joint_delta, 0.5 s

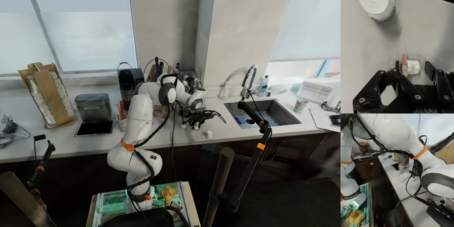R joints -22 32 -23 -104 17 133 -65, 465 -440 17, -1 2 -100, -18 98 2, 56. Camera -516 -86 915, 79 -12 -59, -15 -99 0

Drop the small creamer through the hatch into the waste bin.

R499501502497499511508499
